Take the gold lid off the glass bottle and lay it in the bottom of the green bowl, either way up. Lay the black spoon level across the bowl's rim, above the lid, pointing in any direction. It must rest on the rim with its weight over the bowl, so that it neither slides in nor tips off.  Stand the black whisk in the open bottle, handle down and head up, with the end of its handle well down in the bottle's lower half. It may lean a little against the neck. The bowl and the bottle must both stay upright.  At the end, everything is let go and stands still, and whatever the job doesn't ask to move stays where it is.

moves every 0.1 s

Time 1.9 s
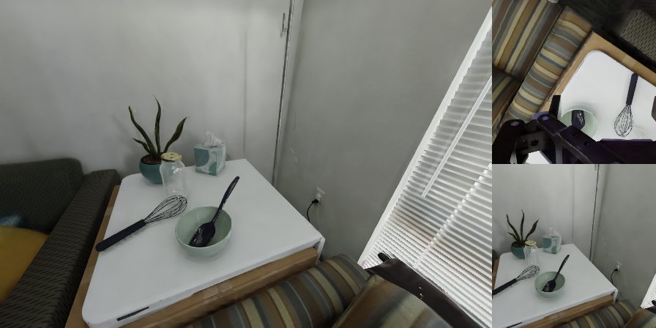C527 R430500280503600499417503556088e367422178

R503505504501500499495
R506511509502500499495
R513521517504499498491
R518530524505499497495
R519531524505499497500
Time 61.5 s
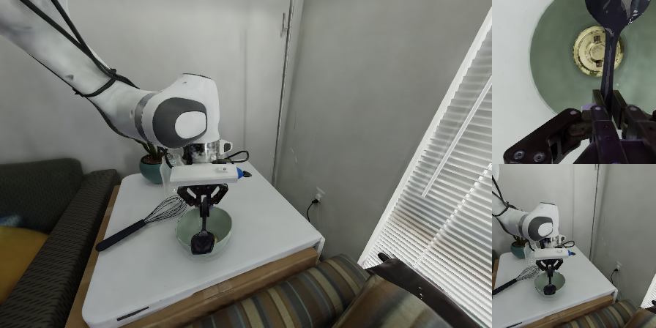C527 R475591347501600496402500480014e424461264

R501503500
R500503499
R500503499
R500502498
R500502498499500499518
R500502498499500500518
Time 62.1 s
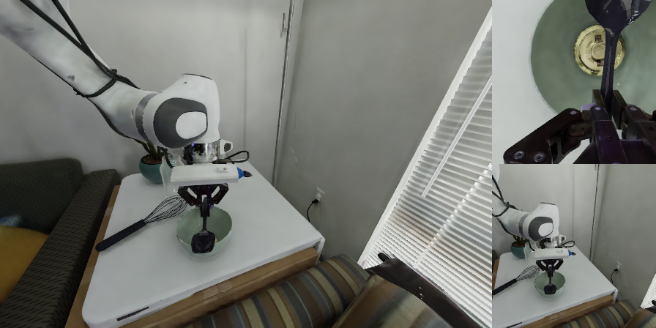C527 R475591348501600496402500480018e424461265

R500502498499500500518
R500500499499500499510
R501497500
R501494500
R501494499
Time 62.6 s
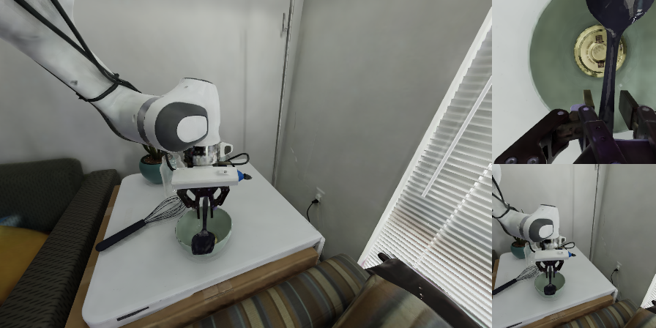C527 R475593348501600496402500480032e424462265

R500495498
R499496497
R498497497
R498497497
R498497497
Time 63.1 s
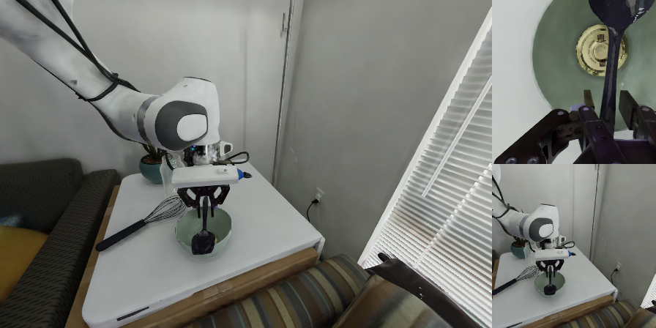C527 R476592348502600496402501480032e424462265

R498491497
R498485496
R494477497500503501505
R491472498500506501505
R484475500500512501508
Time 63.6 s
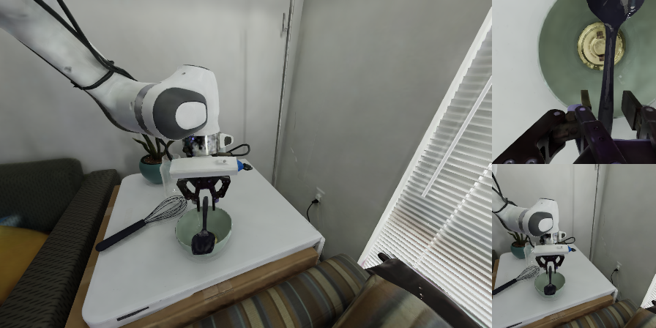C527 R476586349503600496401502484038e422459264

R477480502500517501505
R472489504501522502508
R469495505501524502505
R469499505501525502508
R471500505501526502500
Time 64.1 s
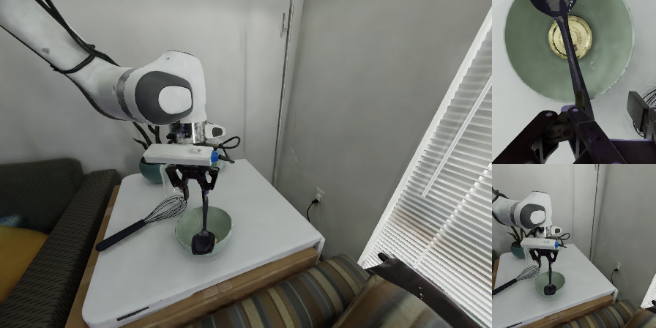C527 R467582352502600496401503511049e417455265

R472500507502526502509
R472499507503526501506
R468498510503526501517
R463498512503526501512
R457498515503525501518
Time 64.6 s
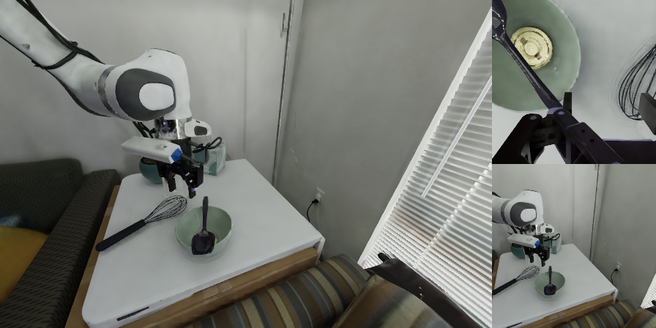C527 R456581356501600497409503542069e411453267

R457499516503522501509
R461500514502518501508
R473501508502512501500
R480504506502510501500
R484507504502508502500
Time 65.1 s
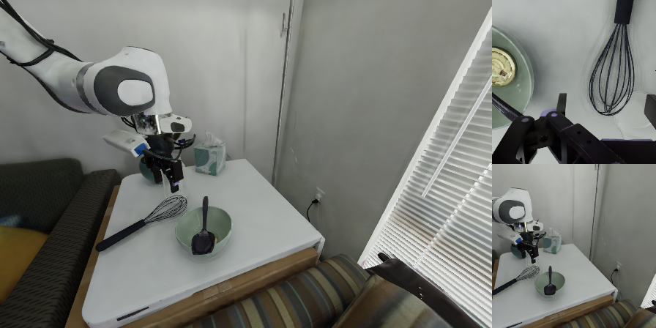C527 R444580362502600497419503558077e404453269

R485509504502508502500
R486510504502507502500
R487510504502506502500
R490509504502504502500
R493511504502503501500
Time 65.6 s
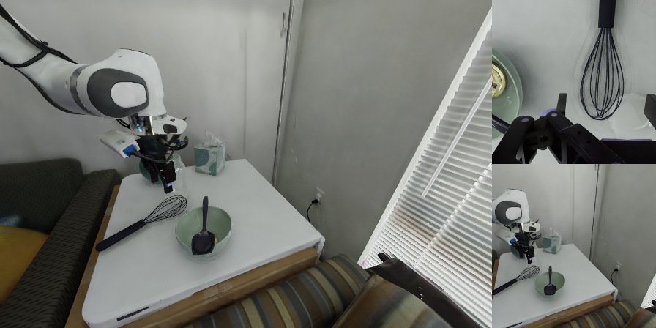C527 R440581363501600498423502563077e403453269

R495514503
R496516503
R496517503
R497515503
R498513503
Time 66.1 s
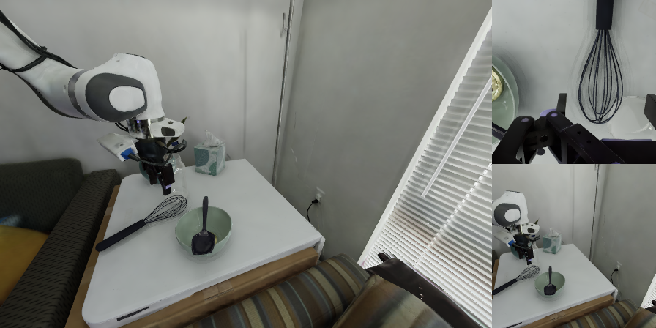C527 R439583363502600498423502564077e402453270

R498511503
R498509504
R498509504
R499508503
R499507502
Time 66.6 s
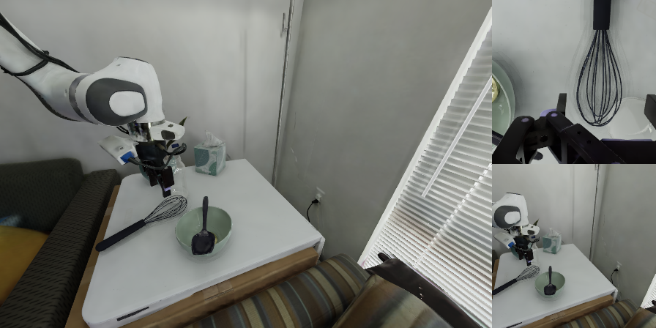C527 R438585363501600499424501565077e402454271

R500504502
R500501502
R501498502
R501497502
R501498502
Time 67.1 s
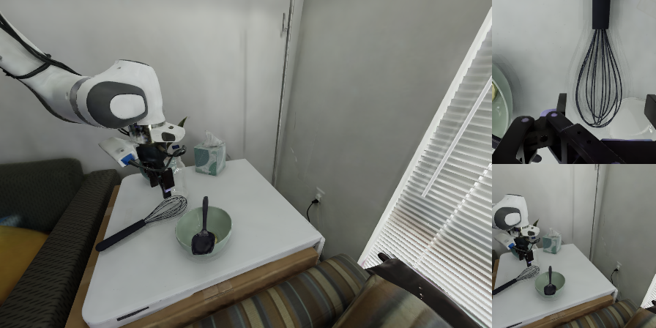C527 R438586363501600500424501565077e403455271

hold
hold
hold
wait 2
R501511500
R502522501499501501500
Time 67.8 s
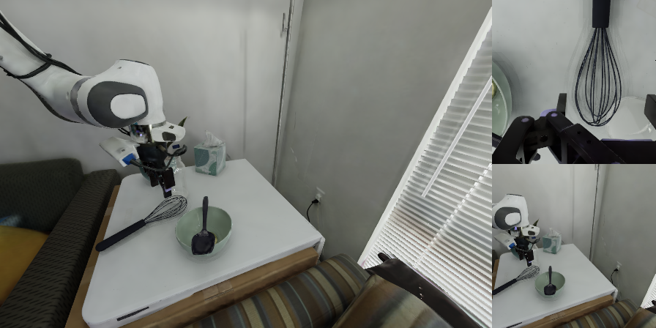C527 R438587364501600500424501565077e403456271

R503534502
R503540503
R504539505
R504534507
R504527507
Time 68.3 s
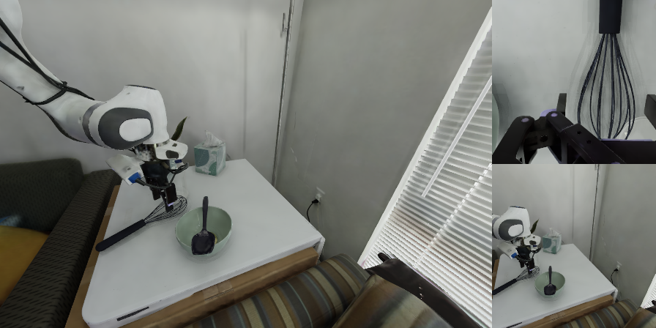C527 R438599363500600497424502565077e404463275

R504520507
R503515506
R503512506
R503511505
R502510505
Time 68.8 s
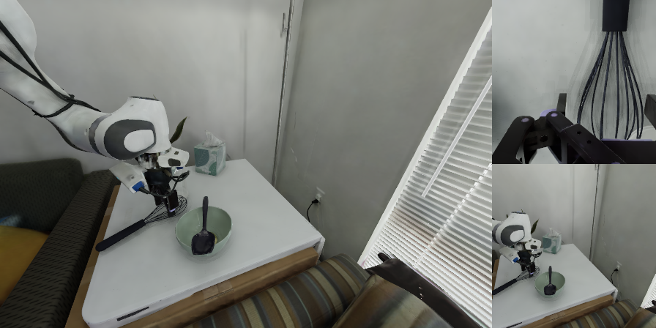C527 R439605363500600497424502565077e404468277

R502511504
R502510504
R502507504
R502504504
R502502504
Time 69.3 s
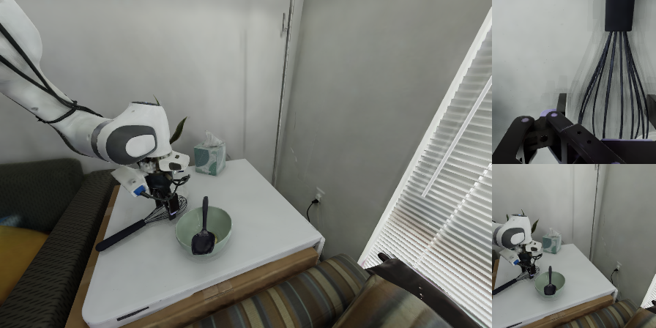C527 R439608364500600497424502565077e405470278

R501501504
R501501503
R499501502
R498501501
hold
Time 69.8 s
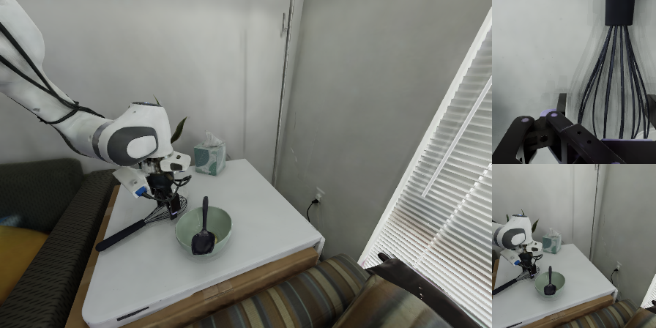C527 R439608364500600499424501565077e406470278

hold
hold
hold
hold
hold
R501500500500500499460
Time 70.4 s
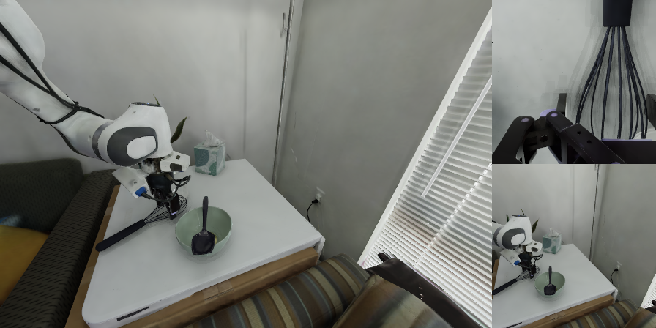C527 R439608365500600499424500565076e406470278

R501500500500500499460
R501500499500500500460
R500500499499500500460
R500500499499500500460
R500500499499500500460
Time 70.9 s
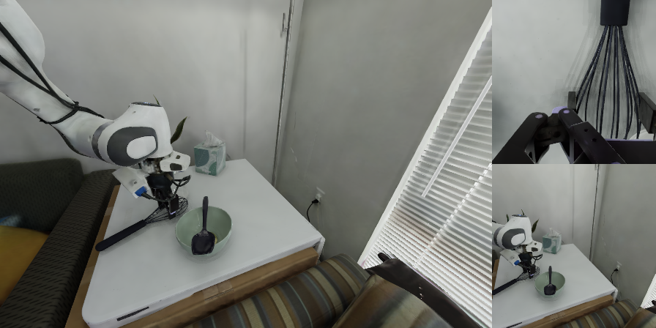C527 R439608365500600500424500565061e406470278

R500500499499500500460
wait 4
R505490495
R510480491
R515458487
R518437483
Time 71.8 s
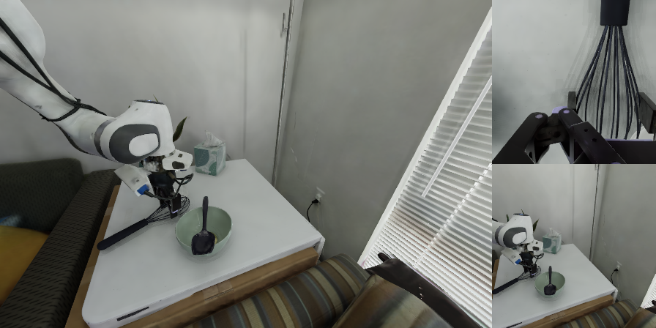C527 R442605364500600499425500566061e406468277

R513419483
R506410482
R499431482
R495433482
R494434483
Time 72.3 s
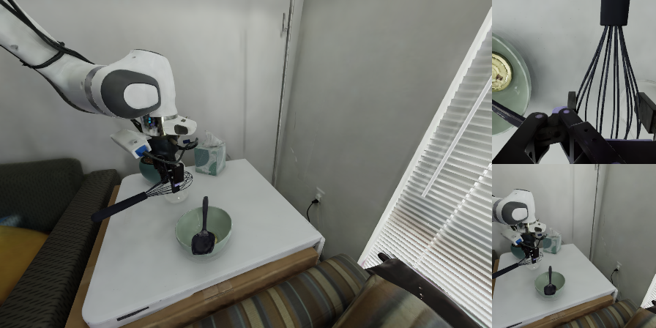C527 R446579364499600500425500566061e405454269

R495439484
R496442485
R497460486
R497477486
R497490487
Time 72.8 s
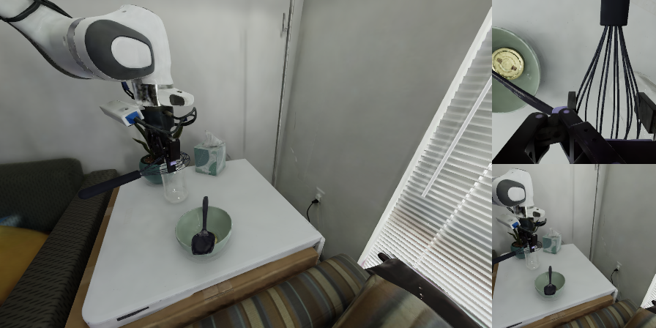C527 R445564363499600499424500565061e404446264

R497496488
R498497489
R498495490
R499494492
R499493495
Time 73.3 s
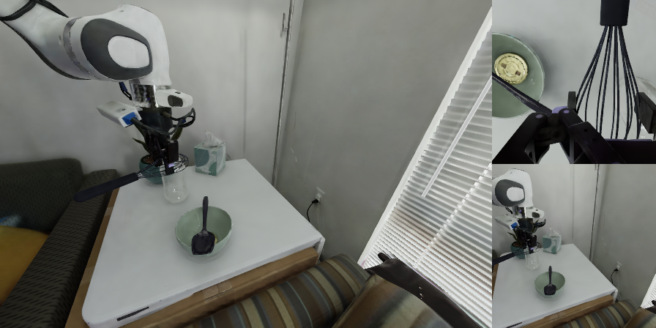C527 R445564361499600498424501565061e403445263

R499495498
R499498500
hold
R500503502
R501503502
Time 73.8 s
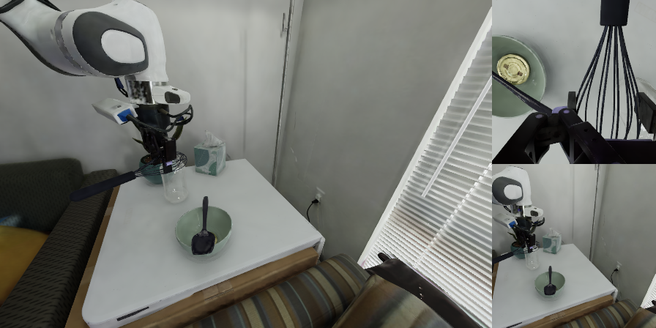C527 R444562359500600499424501565061e402443262

R502502502
R502501502
R501501502
R501501502
R500501502
R500501502
R500501502
R500501502
R500501502
R500501502
R500501502
R500501502
R501501502e500501501
R502500501500501498490e499501501
R503499499499502496490e498500500
R504498497497503493490e497498499
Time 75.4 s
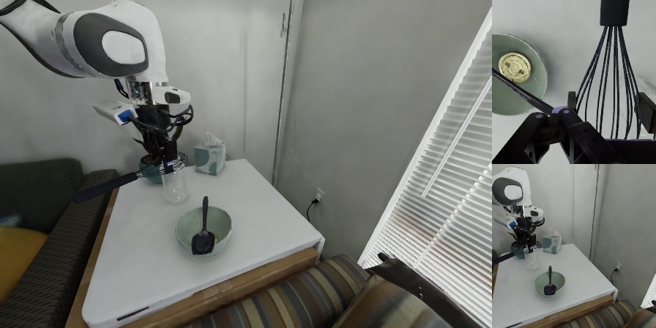C527 R445563360502600498425503566061e402443262

R505496495496503490490e496497499
R506493494496504488490e495496498
R507490493496505485490e494494497
R508487493497506483490e493493495
R510482493498506481490e492491494
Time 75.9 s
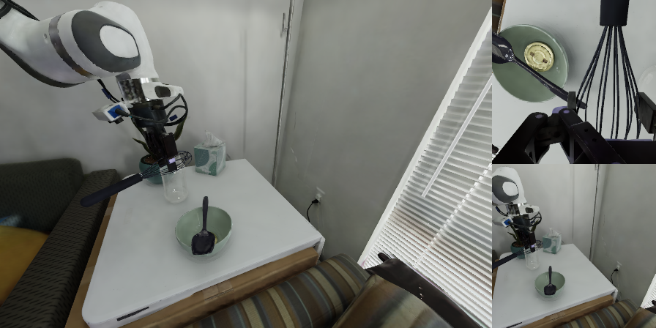C527 R449562359521597493430520569061e401443263

R511478493499506479490e491489492
R511473494501506478490e490487490
R511469495503506476490e489486489
R511465496505506475490e489485488
R510461498508506474490e488484487
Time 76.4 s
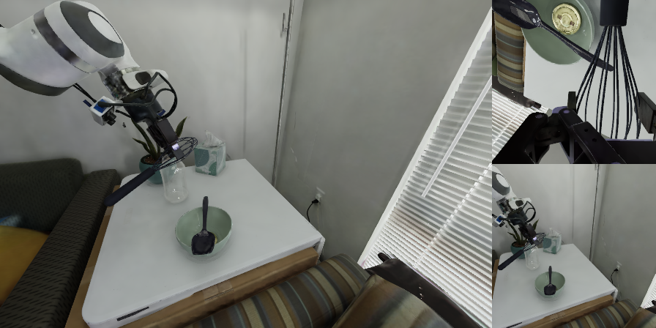C527 R456553363551586496444537574061e397442262

R508458501510505474490e488483486
R506455504513503474490e488483485
R503452508516501475490e488483484
R500450511518499476490e488483484
R496449513520497477490e489483484
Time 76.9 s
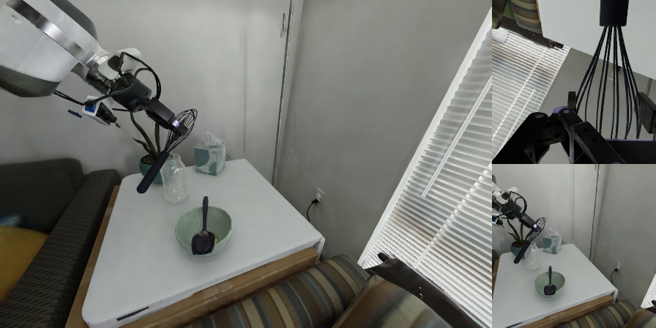C527 R459538372577563511457537583061e394439261

R492448515522496479490e489483484
R487448517523494481490e489484484
R483449517523492483490e490484484
R480451517522491486490e491485484
R478454515522490488490e491485484
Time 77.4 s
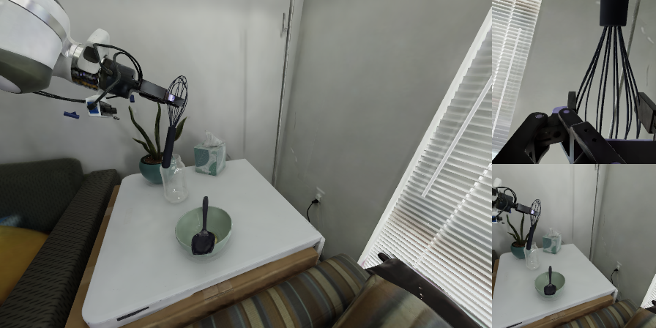C527 R455520384586536536455520587061e390437258

R476457514520490490490e492486484
R475460511519490492490e493487485
R476464508516490493490e493487485
R477469505514490494490e494488486
R480474502511492496490e495489487
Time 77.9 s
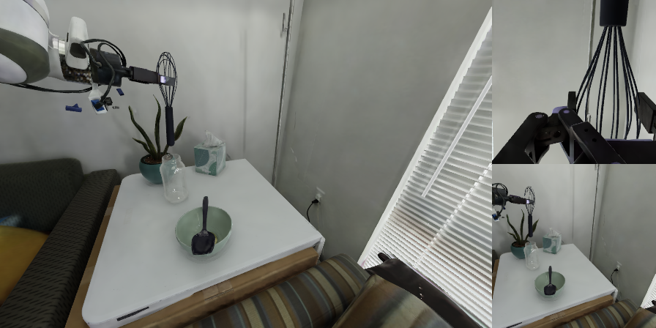C527 R446507394582516555444505583061e388435257

R485480498509494497490e496490487
R490485494505496498490e497490488
R494490490503498498490e498491489
R497494488
R499495487
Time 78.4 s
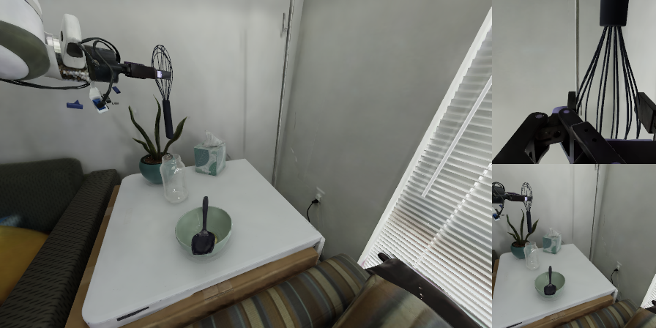C527 R443504396579511560440500580061e387434256

R499496487
R499496487
R499496487
R499496488
R499496491
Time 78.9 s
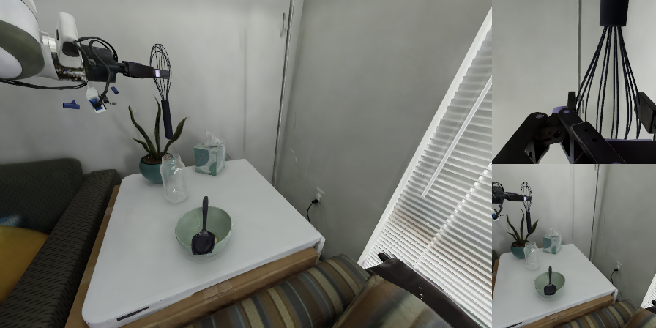C527 R442503394580510560440500580061e387433255

R499498495
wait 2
R501502502
R502501503
R502501503
R501501503
R501501503
R501501503
R501501503
R501501503
R501501503
R500501503
R500501503
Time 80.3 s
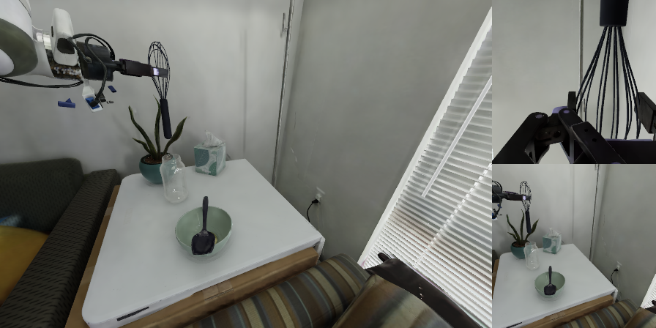C527 R442502392580510560440501580061e387432253

R500501503
R500501502
hold
hold
hold
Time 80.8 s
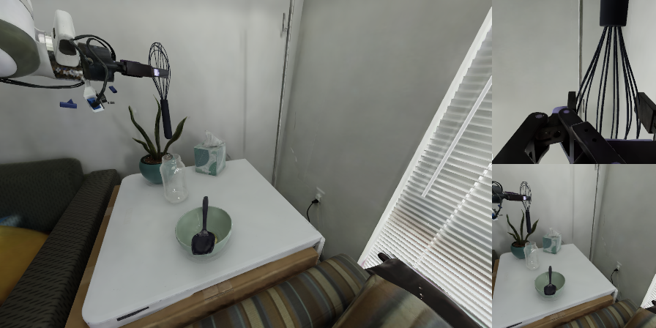C527 R442503393580510560440501580061e387433254

hold
R500508499
R500516499499500500490
R500530499
R500541498
R500546498
R500549498
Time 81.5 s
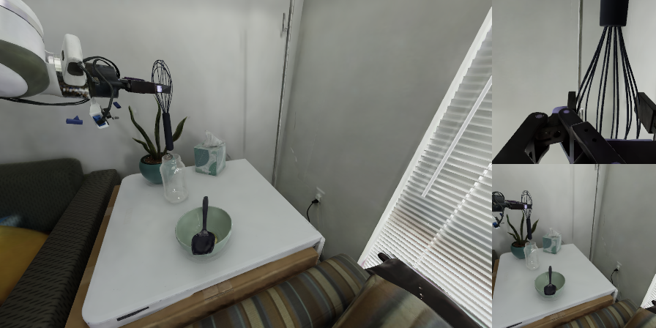C527 R443514393579512560440502580061e388437258

R499549499
R499548499
R498533501
R498533502
R498534502
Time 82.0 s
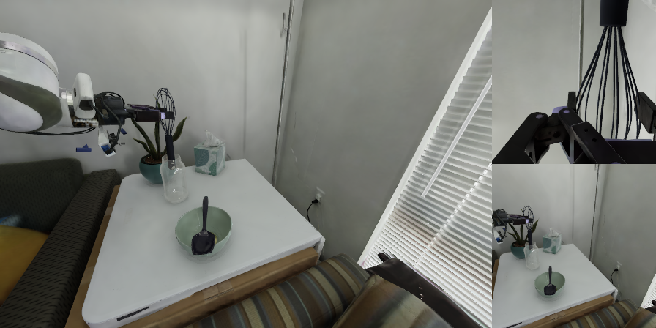C527 R443531392579512559440502580061e388443265

R498540502
R498532502
R498534502
R498532503
R498530503
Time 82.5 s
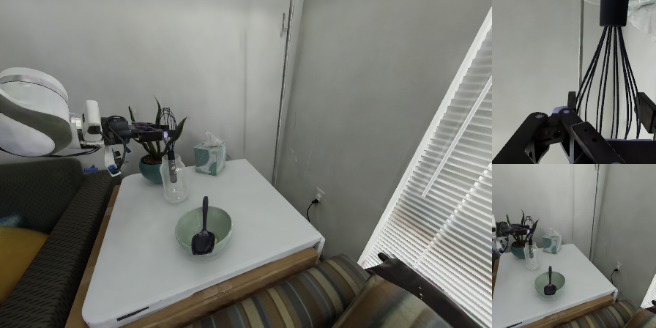C527 R443545392579512559440502580061e389451271

R499528502
R499523502e505517510
R499518502e506514508
R499514502
R501511501
